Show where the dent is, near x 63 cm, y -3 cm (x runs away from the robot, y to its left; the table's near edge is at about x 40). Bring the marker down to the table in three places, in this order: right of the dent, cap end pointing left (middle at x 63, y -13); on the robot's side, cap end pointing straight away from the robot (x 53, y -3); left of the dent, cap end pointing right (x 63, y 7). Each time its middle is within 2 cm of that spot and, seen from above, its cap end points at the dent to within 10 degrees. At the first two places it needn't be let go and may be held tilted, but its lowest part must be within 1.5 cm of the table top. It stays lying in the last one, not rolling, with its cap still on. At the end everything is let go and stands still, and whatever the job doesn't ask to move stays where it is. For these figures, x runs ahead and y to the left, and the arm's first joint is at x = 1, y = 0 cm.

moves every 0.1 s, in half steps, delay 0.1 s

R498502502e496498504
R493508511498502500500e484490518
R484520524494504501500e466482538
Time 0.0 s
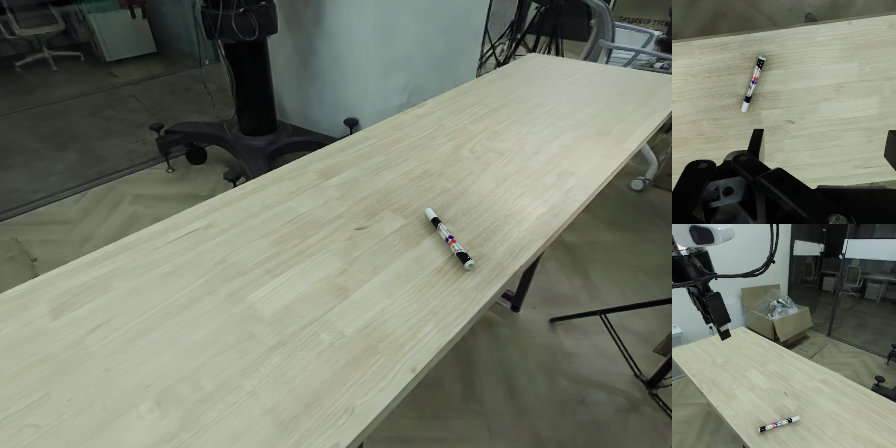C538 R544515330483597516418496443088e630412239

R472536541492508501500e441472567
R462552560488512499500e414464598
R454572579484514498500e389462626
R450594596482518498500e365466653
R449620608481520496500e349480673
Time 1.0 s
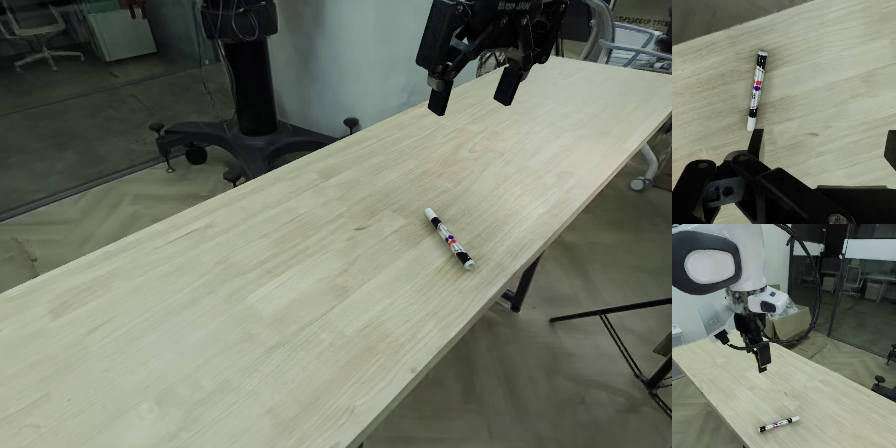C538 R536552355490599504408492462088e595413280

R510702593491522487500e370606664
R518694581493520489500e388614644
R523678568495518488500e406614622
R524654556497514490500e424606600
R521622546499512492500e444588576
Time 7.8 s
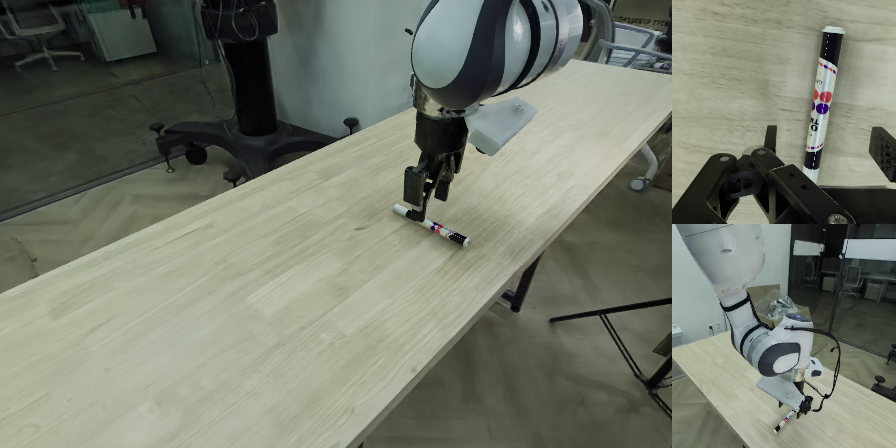C538 R538595377499600499432499427084e576440316

R507488491502512498508
R505486493502508498500
R506486495502506498500
R506486495500506498500
R503488494
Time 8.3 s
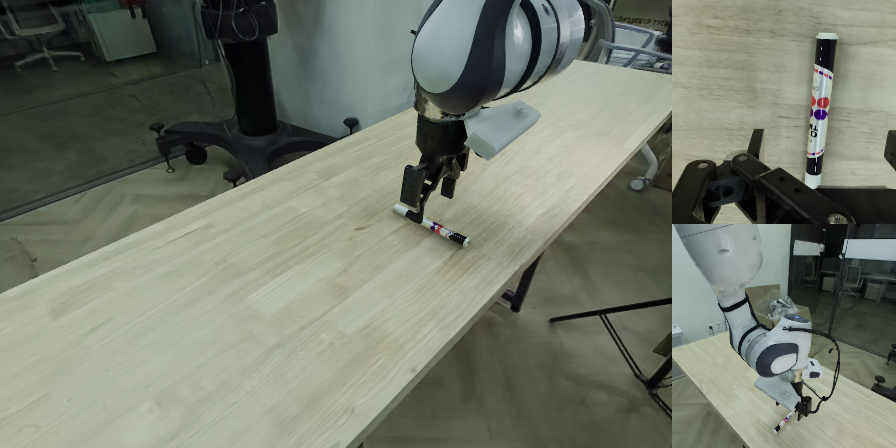C538 R538594377500600500430500429088e575439315

R503490494
R504492496
R504496496
hold
hold
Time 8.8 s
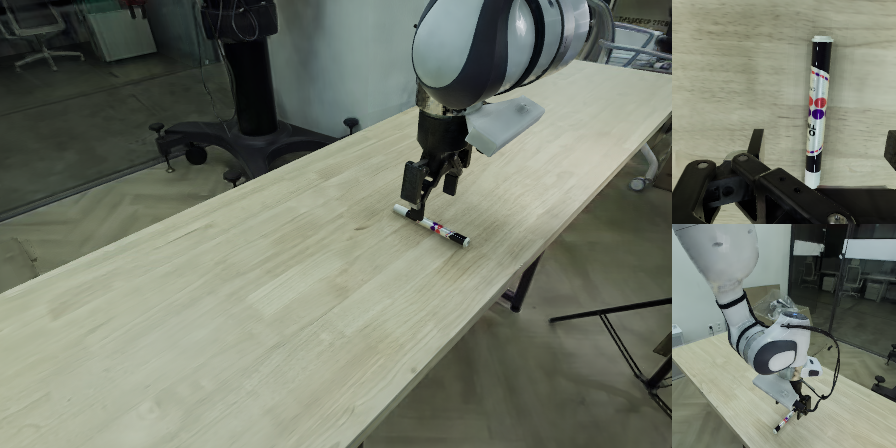C538 R538593376500600500429500430088e575438314

hold
hold
hold
hold
hold
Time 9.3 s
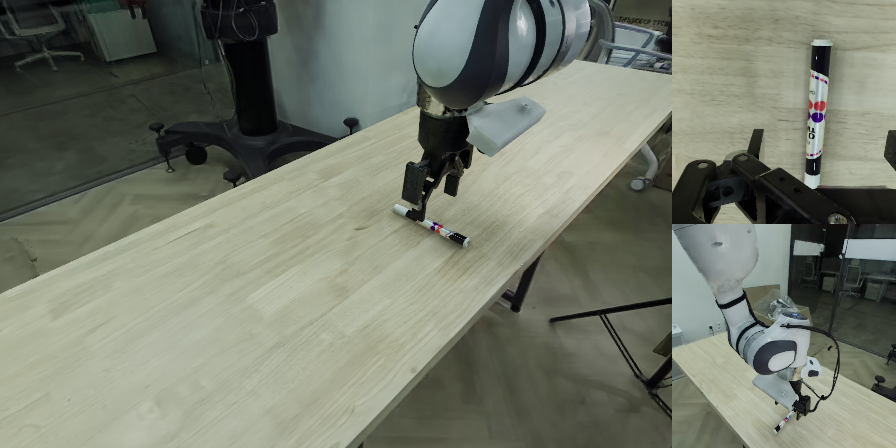C538 R539593375500600500429500430088e575438314

R498502504
R498500504
R496516504500500500492
R495532507500500500492
R497542506500500500484
R495550507502500500490
R495546509502500502483
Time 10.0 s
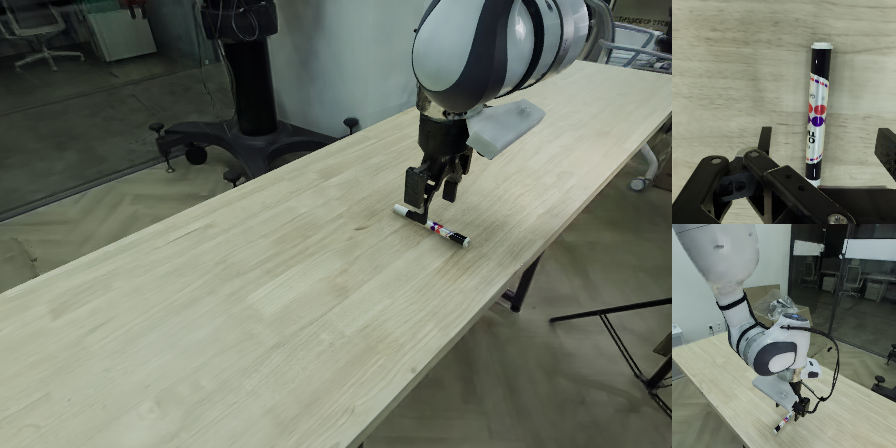C538 R539596375501600498429500430068e575440315

R493538511502500502491
R491528513504500502483
R491522513504500504490
R491518513504500504481
R491516511504500504490
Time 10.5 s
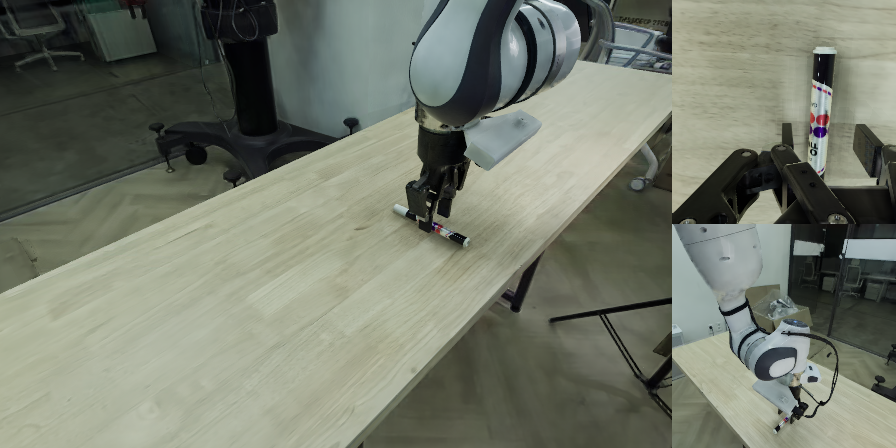C538 R539598375502600498429500430047e574442316

R491516511504500504481
R491516511504500504489
R493516509504500502480
R495514507502500502489
R496508502502500502474
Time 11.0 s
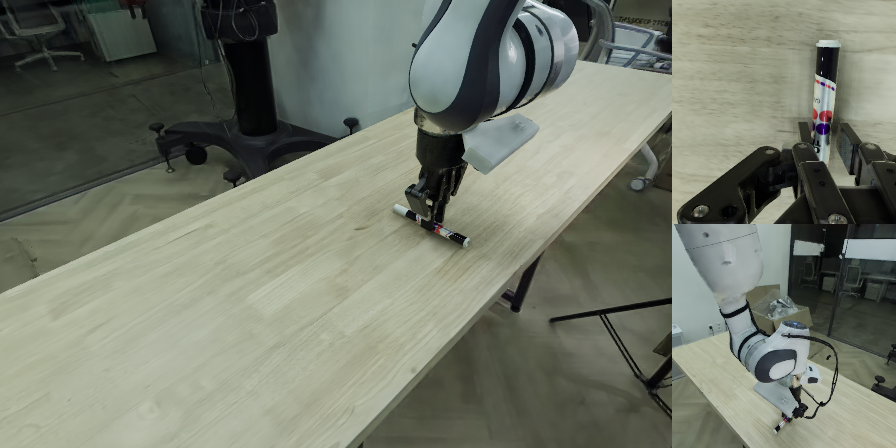C538 R539600376501600500429500430017e573443317

R498502502500500500483
R498480502500494500484
R496462502500488500485
R495452507500472500485
R493442509498458498485
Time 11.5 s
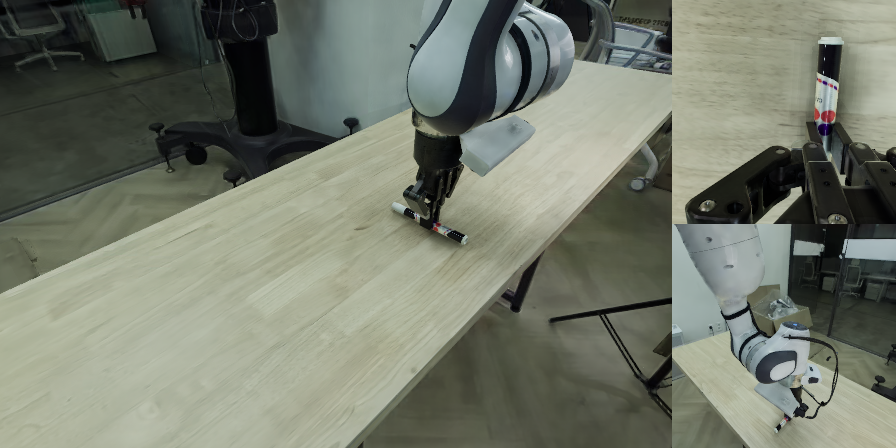C538 R537599378500600501431500427014e574443317

R493444513498448498490
R496450517496444496490
R498460520496442496490
R498472520495442494490
R496480523495442494490
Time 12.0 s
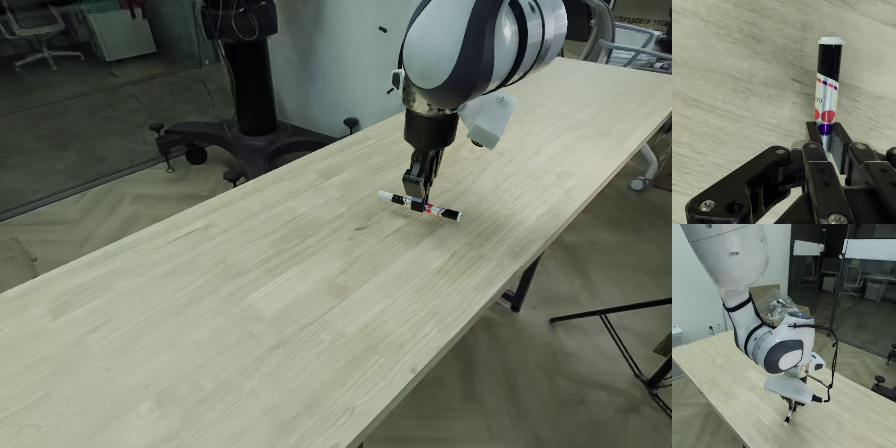C538 R533593383499600501461501408014e577442318

R494486523495442494490
R491490525498440496490
R491496527498440496490
R491500527498440496490
R491504529495440494490
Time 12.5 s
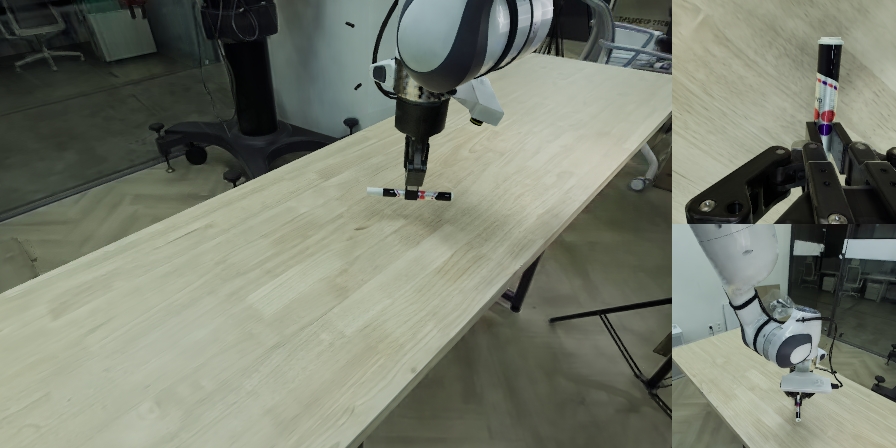C538 R530591387498600501491501400014e579443321

R491508527497440494490
R491510527497440494490
R493514525497442494490
R494516523497442494490
R496518521498440496490
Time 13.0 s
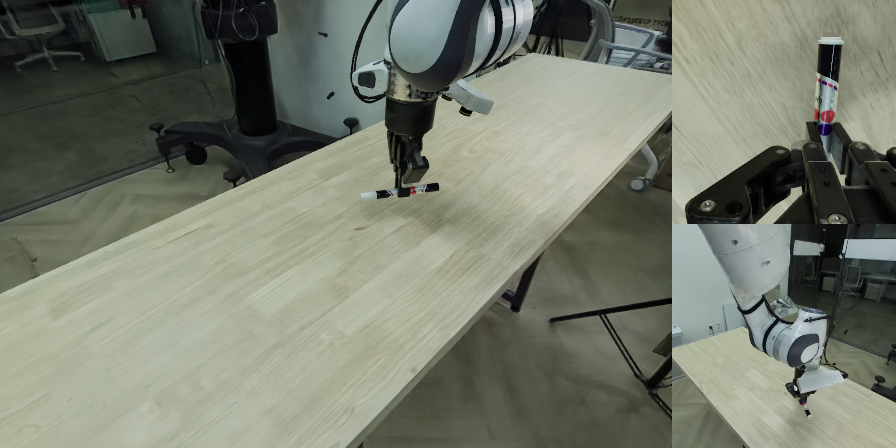C538 R527593392499600501525501403014e581448324

R498518516498442496490
R501512512498456496490
R503512510497458494490
R505510508497454494490
R505506506497460494490
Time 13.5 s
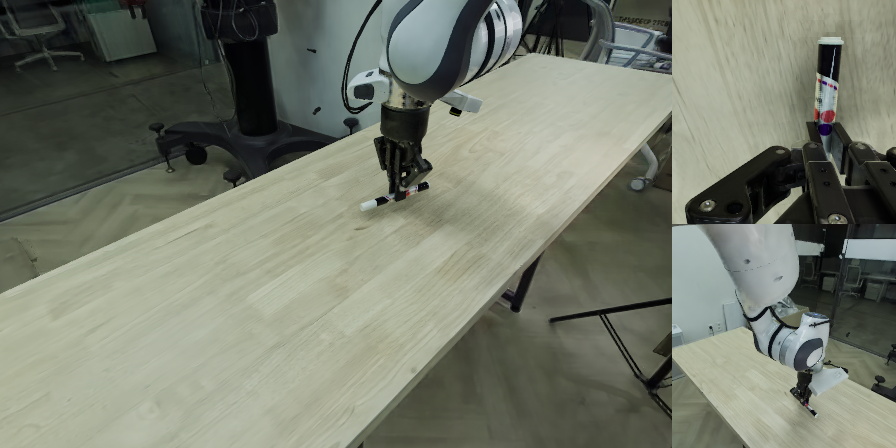C538 R526597394499600501553501415014e582453328

R505508506498460496490
R507510505498460496490
R506508503498468496490
R508504503497478494490
R508500501499486494490
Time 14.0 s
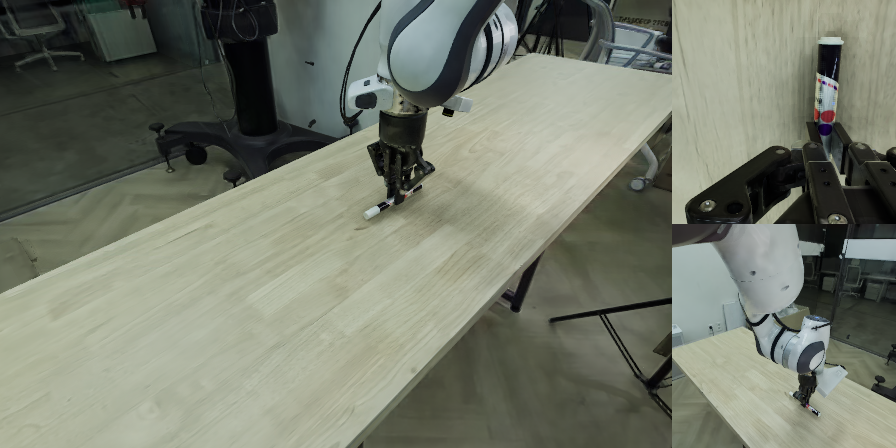C538 R526599394499600500566501425014e583455329

R506496501499490494490
R506494499500492496490
R506492499500492496490
R506494499500494496490
R506494499
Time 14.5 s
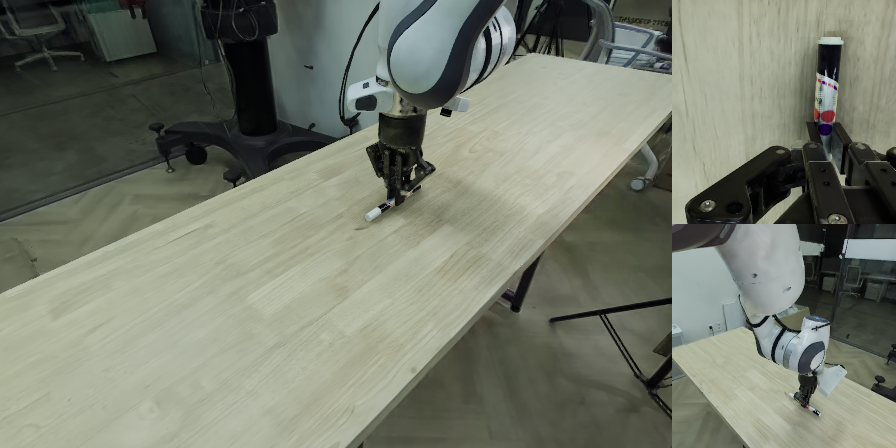C538 R526599395500600500569500428014e583455329

R506496499
R504496500
R502496498
R502496498
R502496498
R502496498
R502496498
R502496498
R502496498
R502498498
hold
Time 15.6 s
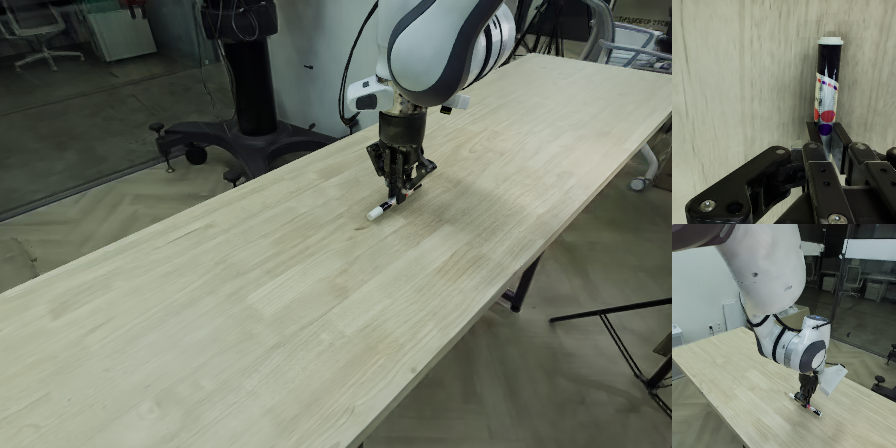C538 R526599395501600500570500428014e584454329

R502500496
R502500496
R501484488500516500490
R500470480500530500490
R498460466500546500490
R497456454500554500490
R498464442500558500490
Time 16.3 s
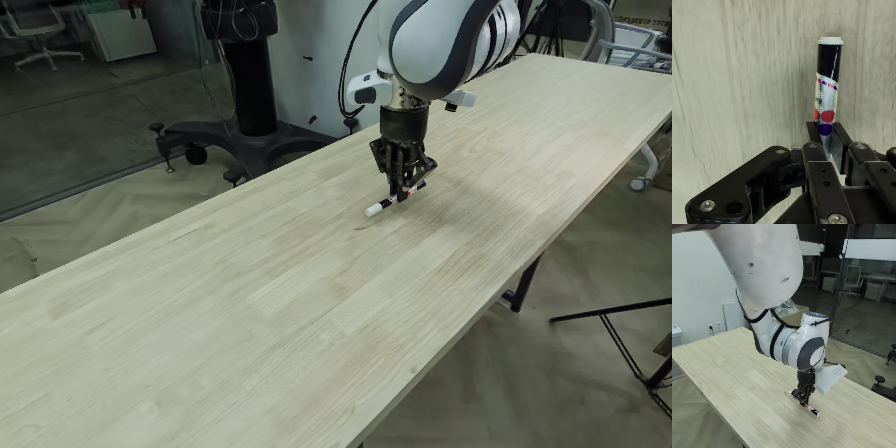C538 R526595391501600499557499418014e583451327

R501470436502560500490
R501482434502562500490
R501488436504562502490
R501494438504562502490
R502496439506562503490
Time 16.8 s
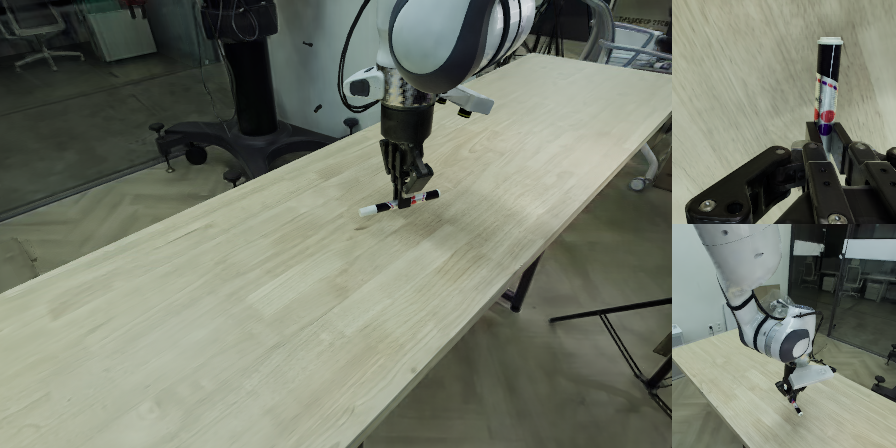C538 R526592377502600497521497402014e580442320

R502498441506562503490
R500498444506562501490
R501502448506562501490
R499504452506562501490
R498508460506562503490
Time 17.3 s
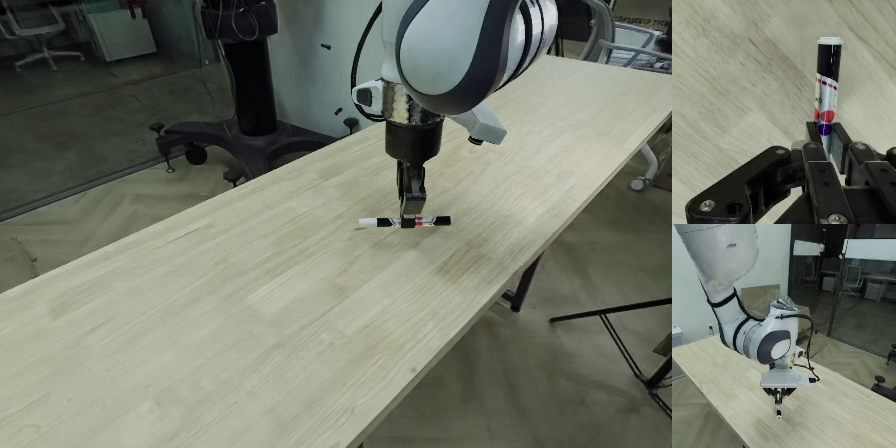C538 R527593365502600498484498401014e575439314

R498512466506560503490
R500508482506546503490
R499510488506546501490
R497510494506546501490
R496508498506540503490
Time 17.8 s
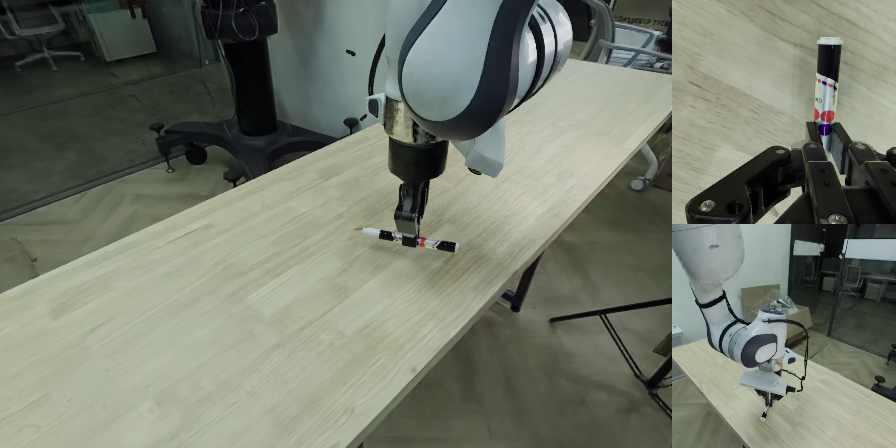C538 R527595360502600498459499409014e572438311

R496510498506540503490
R496514500504544504490
R496514504504540502490
R497518506506542501490
R495522509506542501490
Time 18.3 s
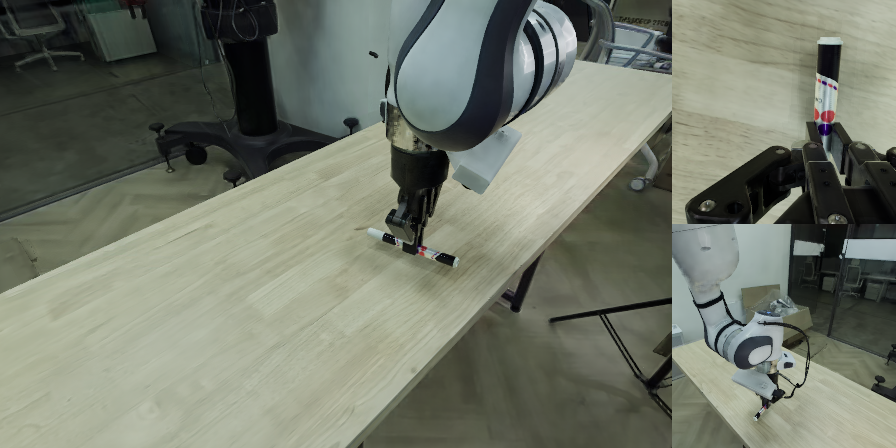C538 R527596357502600497439499420014e570438310

R495522509506534501490
R493520511506524501490
R494518515506514503490
R494516517506510503490
R496514517506508503490
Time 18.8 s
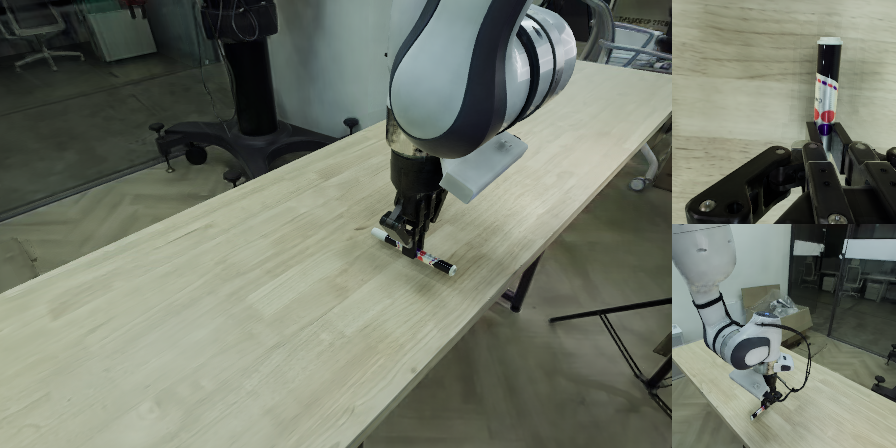C538 R527597357501600498430499428014e568438309

R496514517506506501490
R495514513
R495512509
R492506505
R492502505
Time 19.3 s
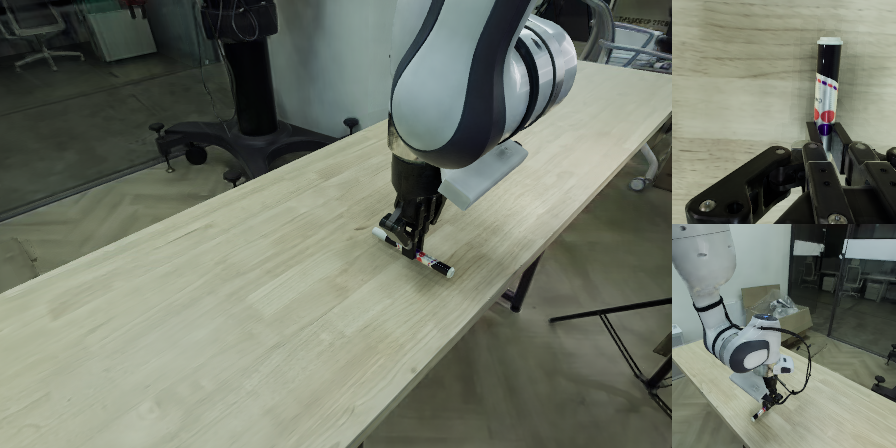C538 R527599358501600500428501430014e566440309

R497500506
R498498504
hold
hold
hold
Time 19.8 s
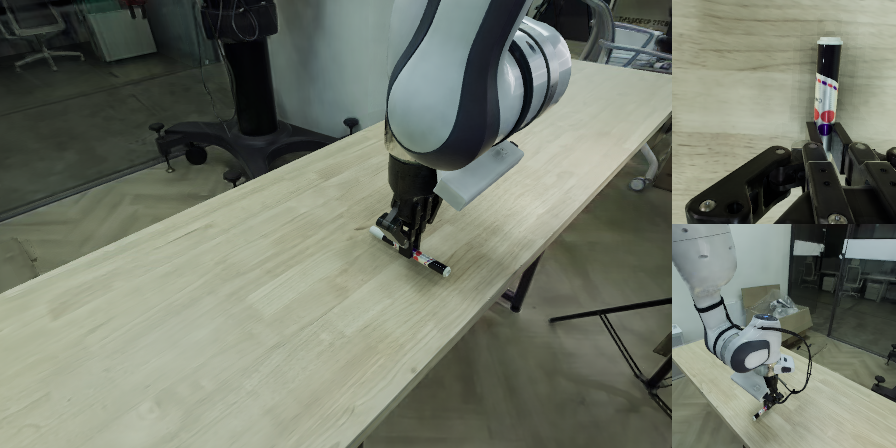C538 R526599359500600501428501431014e566440308

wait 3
R494484497498514500490
R486470497498530500490
R472460497498544500490
R459452496498550500490
R449454495498554498490
R445458496498556498490
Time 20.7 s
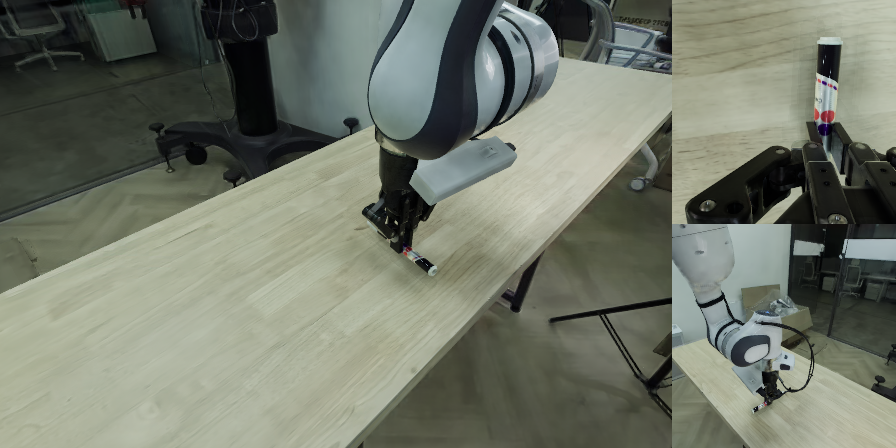C538 R521595359500600500413500450014e564439305

R445468496500556498490
R445478498500558498490
R448486499500558498490
R448494501498558498490
R446500504498558498490
